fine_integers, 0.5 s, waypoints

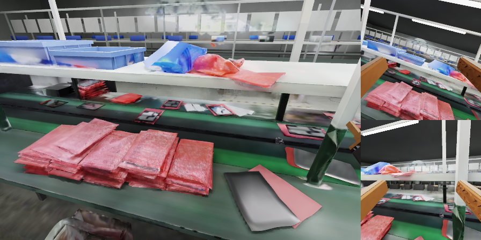R 441 -439 442, 94 -3 33, -3 -100 -2, 72. L 226 493 651, 96 -2 28, -10 -95 30, 72. Base. Head 0 27. Camera 95 -2 634, 90 0 -44, 0 -100 0
44074,-43850,44214,18111,-527,25570,7200,22579,49334,65052,17175,2576,22909,7200,0,0,0,0,4627

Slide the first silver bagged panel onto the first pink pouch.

44075,-43850,44202,18090,-507,25600,7200,22611,49360,65037,17185,2589,22889,7200,2485,-174,165,0,4627
